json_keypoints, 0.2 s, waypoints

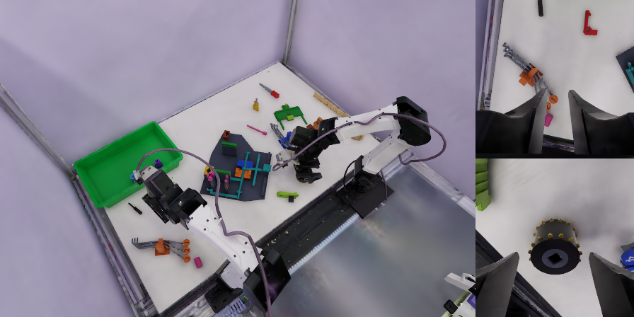R 166 -165 46, 11 23 -97, 90 -44 -1, 87. L 272 364 211, 64 14 -75, 22 -98 0, 29. Camera -167 411 1055, 45 -33 -83, -60 -80 0
{"right": {"points": [152.9, -192.5, 162.0, 117.4, -141.3, 46.2, 213.7, -188.8, 45.5]}, "left": {"points": [195.1, 346.7, 301.1, 277.6, 340.0, 210.8, 267.0, 388.1, 211.0]}}

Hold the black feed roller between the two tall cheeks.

{"right": {"points": [155.0, -190.2, 159.4, 120.4, -138.6, 43.6, 216.2, -187.2, 43.1]}, "left": {"points": [194.8, 347.4, 301.5, 277.0, 339.8, 211.0, 266.5, 388.2, 210.9]}}
